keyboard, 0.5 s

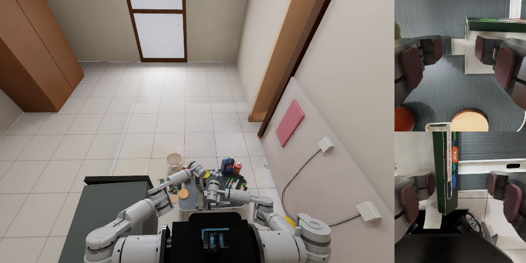R 147 1533 485, 3 100 0, 100 -3 0, 101. L 93 1510 616, 25 97 0, 0 0 -100, 67. Camera 1549, 1 76 65, 100 -2 0

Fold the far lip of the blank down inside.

R> x1 L> d1 f7 w2 x1
